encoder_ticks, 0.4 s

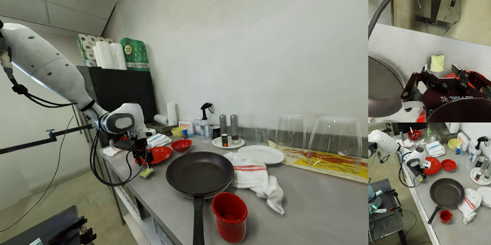R joints 9 10 -3 -137 -1 146 -5, 497 52 54, -1 -1 -100, -21 98 -1, 74. Camera 281 -538 394, 66 72 -22, 71 -70 -13
2146,2159,2019,490,2035,3706,1996,74

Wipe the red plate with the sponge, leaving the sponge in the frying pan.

2140,2198,2020,484,2041,3757,1980,74
